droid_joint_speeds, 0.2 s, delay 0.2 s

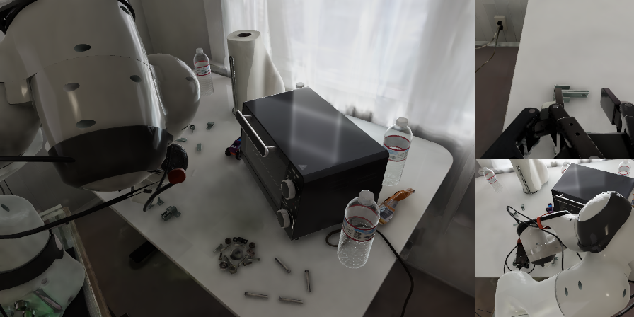R joints -58 56 61 -162 33 173 35, 236 267 39, -24 79 -57, 95 31 3, 46. Camera 190 -541 647, 35 70 -62, 86 -51 -9

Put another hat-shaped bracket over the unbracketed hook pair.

[0.44, -0.31, -0.01, 0.33, -0.04, -0.12, 0.33, 0.47]
